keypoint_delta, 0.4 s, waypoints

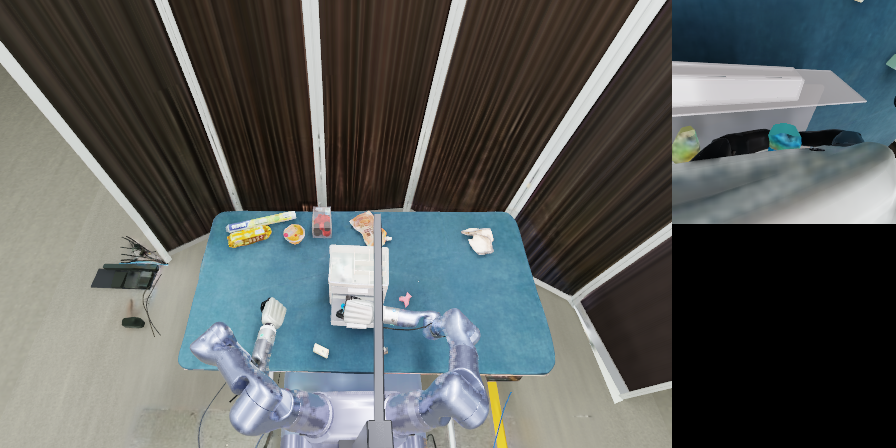R 22 1305 475, -41 84 35, -91 -37 -18, 19, tips -1 96 108, -15 116 136, -22 85 85, -38 77 76, -54 79 68. L -268 1369 474, -38 91 18, 42 -1 91, 39, tips -6 90 117, 8 123 142, 19 82 84, 31 76 70, 49 80 63. Camera 1411, -1 84 54, 100 1 0

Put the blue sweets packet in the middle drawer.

R498510497518508504480491495t499498506i500506502 L500500500503500506497500494t500500499i500500500
